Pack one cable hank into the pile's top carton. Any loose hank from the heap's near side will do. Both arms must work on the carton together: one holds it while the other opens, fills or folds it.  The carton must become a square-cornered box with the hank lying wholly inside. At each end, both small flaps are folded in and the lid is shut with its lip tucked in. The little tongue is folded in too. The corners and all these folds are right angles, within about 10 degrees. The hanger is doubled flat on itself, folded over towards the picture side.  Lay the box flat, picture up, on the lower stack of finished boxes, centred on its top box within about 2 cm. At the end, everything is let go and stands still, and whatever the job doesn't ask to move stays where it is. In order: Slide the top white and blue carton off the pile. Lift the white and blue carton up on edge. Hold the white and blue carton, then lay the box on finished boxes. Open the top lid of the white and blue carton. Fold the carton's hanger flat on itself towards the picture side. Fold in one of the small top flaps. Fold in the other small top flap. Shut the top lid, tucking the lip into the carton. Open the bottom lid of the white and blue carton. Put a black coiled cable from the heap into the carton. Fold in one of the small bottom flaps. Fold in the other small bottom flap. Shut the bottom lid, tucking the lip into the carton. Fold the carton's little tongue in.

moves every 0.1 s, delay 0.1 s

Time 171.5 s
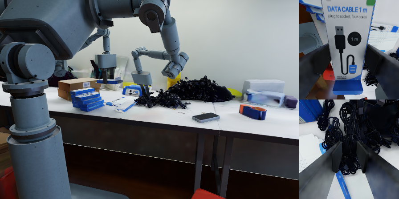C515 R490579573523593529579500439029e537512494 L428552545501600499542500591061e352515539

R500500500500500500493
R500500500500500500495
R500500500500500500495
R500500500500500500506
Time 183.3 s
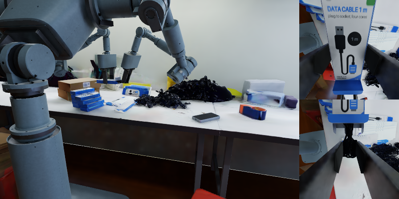C515 R455548534467594513540501591027e545518485 L428552545501600499542500591061e352515539

R495500502
R496500502
R496500502
R496500501
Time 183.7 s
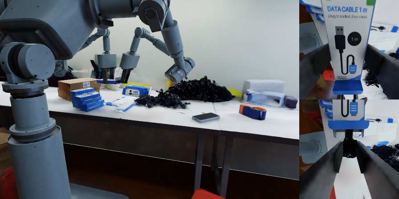C515 R454549535467594513540502591027e543518485 L428552545501600499542500591061e352515539

R497500501
R497500501e493506499
R497500501e492506499
R497500501
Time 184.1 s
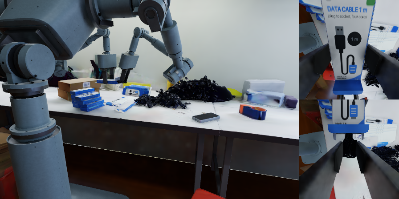C515 R452549535467594513540501592027e541519486 L428552545501600499542500591061e352515539

R498500501
R498500501
R497500501
R497500501
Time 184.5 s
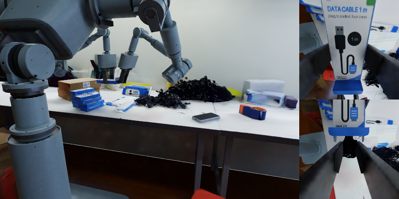C515 R452549536467594513540501591027e540520486 L428552545501600499542500591061e352515539

R498500501
R498501501
R498501501e494505499
R498500501e494505499
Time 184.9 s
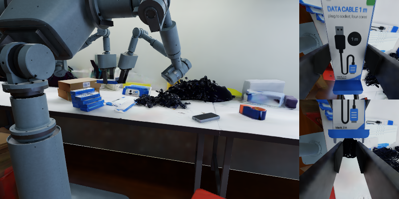C515 R451549536467594513540501592027e539520486 L428552545501600499542500591061e352515539

R497500501
R498500501
hold
hold
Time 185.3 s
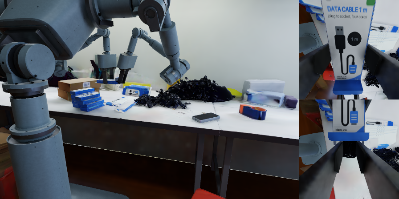C515 R450549536467594513540501592027e538521487 L428552545501600499542500591061e352515539

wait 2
R500500500500500500514
hold
R500500500500500500493
R500500500500500500493
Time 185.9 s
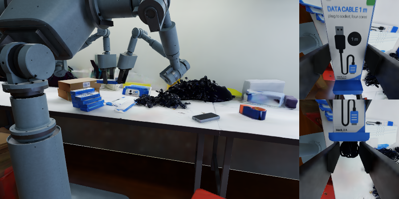C515 R450549537467594513540501592037e537521487 L428552545501600500541500591061e352515539

R499500500500500500495
R499500500500500500495
hold
hold
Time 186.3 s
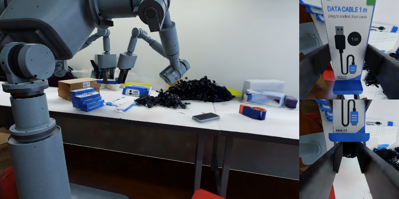C515 R450549537467594513540501592028e537521487 L428552545501600500541500591061e352515539

hold
hold
R500500500500500500513
R500500500500500500513
hold
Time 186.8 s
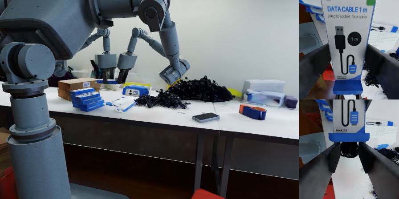C515 R450549537467594513540501592039e537521487 L428552545501600500541500591061e352515539

hold
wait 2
R506499498
R511498495
R513497495
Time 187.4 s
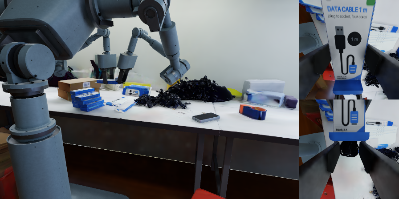C515 R451549536467594513540501592041e538521486 L428552545501600500541500591061e352515539

R513498495
R511498496
R511498495
R512498495499501502500
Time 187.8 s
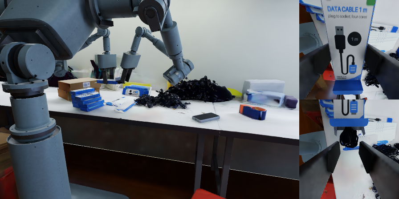C515 R456548534467594513540501591041e542521484 L428552545501600500541500591061e352515539

R513498495
R511499496499501501500
R506500497496504506500
R504501498493508511500
